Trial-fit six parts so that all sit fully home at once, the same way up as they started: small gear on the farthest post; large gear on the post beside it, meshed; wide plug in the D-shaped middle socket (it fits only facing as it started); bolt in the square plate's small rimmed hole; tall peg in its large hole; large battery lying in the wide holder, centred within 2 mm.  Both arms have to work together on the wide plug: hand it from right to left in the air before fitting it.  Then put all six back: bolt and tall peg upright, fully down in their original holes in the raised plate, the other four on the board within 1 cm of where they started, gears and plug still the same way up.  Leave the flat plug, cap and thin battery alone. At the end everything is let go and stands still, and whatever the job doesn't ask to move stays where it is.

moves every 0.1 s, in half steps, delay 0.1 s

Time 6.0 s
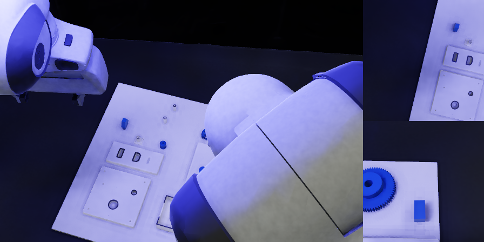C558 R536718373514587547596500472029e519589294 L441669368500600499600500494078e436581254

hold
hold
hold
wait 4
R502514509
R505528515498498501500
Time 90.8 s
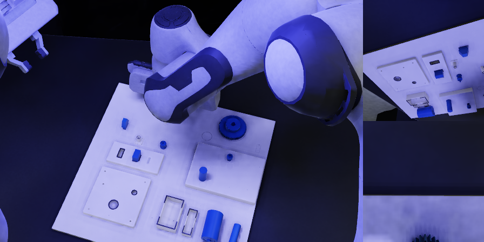C558 R492735410500600500596500471016e545607341 L428682398556570457560501580028e429584323

hold
hold
hold
R500488500500500500485
R500474500500500500485
R502458499499500498485
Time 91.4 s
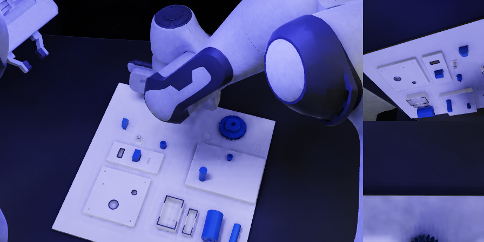C558 R492734410500600501596500471015e545606341 L428682398556570457560501580028e429584323

R502450499
R517454483
R531462465
R554482443
R561494436
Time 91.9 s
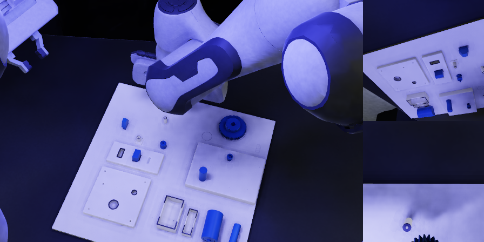C558 R497723406501600500596499470015e548598334 L428682398556570457560501580028e429584323

R563508435
R555510442
R534532463
R517556480
R503556497
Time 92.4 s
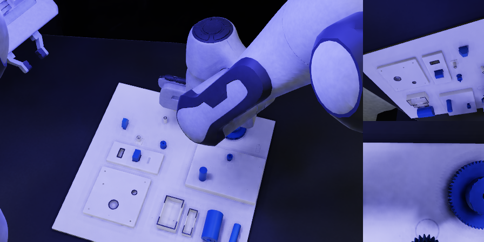C558 R510727393501600500596499470015e553591328 L428682398556570457560501580028e429584323

R500540503
R498514504
R498512501
R498510501
R500506503
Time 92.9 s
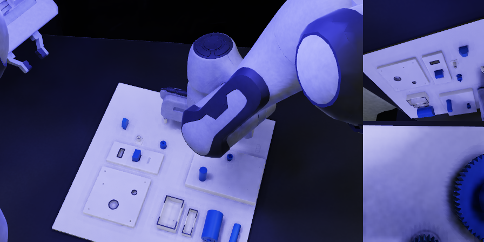C558 R510735392501600500596499471015e551596333 L428682398556570457560501580028e429584323

hold
hold
hold
R500500500500500500509
hold
R500500500500500500517
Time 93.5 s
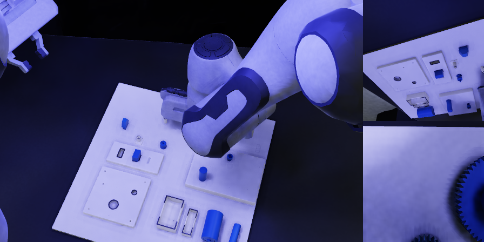C558 R510735393500600500596500471015e551596333 L428682398556570457560501580028e429584323

R500500500500500500517
R500480500500500500511
R500462500
R480444489
R461444476
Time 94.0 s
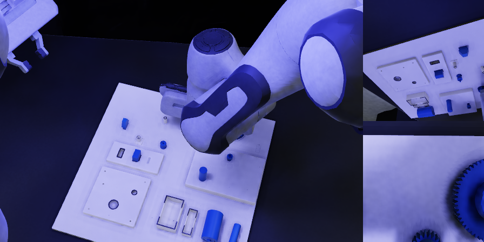C558 R509730393501600501596499470031e551594330 L428682398556570457560501580028e429584323

R428460459
R411470453
R396476447
R395472449
R401470453
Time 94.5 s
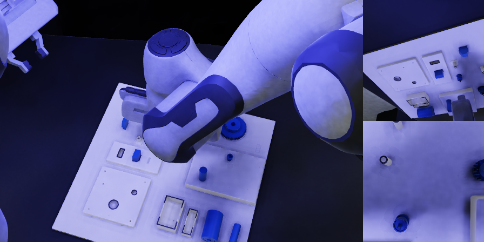C558 R488721382500600500596500471031e546589323 L428682398556570457560501580028e429584323

R408474455
R436484468
R457490481
R485496495
R494500500
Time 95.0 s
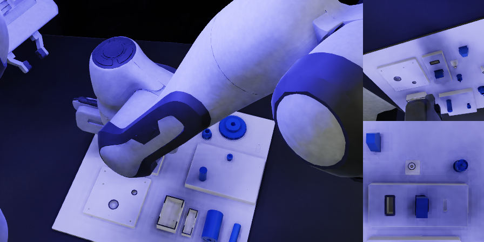C558 R470716373501600500596500471031e540589319 L428682398556570457560501580028e429584323

hold
hold
R502514506
R503526513
R505556524
R506572529
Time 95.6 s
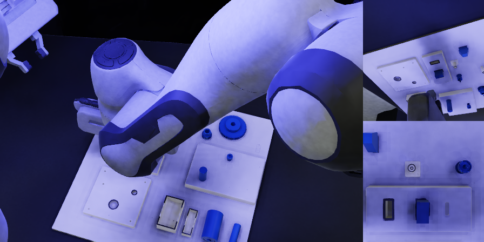C558 R471720375501600500596499470031e539591322 L428682398556570457560501580028e429584323

R503572519
R499556508
R496530501501498502489
R497520500501500502489
R500510503
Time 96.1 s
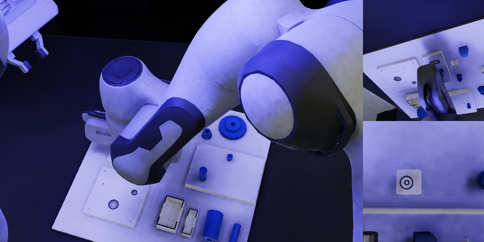C558 R471734378500600500596500471019e535599330 L428682398556570457560501580028e429584323

R501506502500500500505
hold
hold
hold
R498500501500498500490
R498500501500500500490
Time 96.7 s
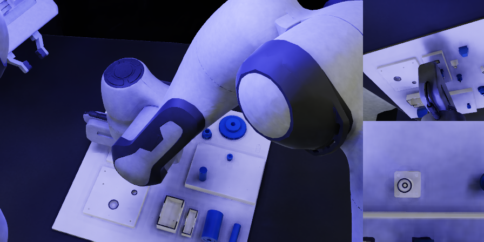C558 R472735378500600500596500471016e534600331 L428682398556570457560501580028e429584323

hold
hold
hold
hold
R502486499500500500488
R500474497500500500488
